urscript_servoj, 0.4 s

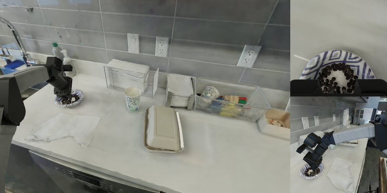R joints 23 142 125 -39 0 0, 537 223 34, 53 21 -82, 37 -93 0, 17. Camera 53 -374 564, 75 24 -62, 32 -95 2
servoj([0.3955, 2.4700, 2.1840, -0.6762, 0.0085, 0.0087])
rq_move(197)

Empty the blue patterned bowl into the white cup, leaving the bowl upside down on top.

servoj([0.4043, 2.3270, 2.1214, -0.6953, 0.0304, -0.0789])
rq_move(158)
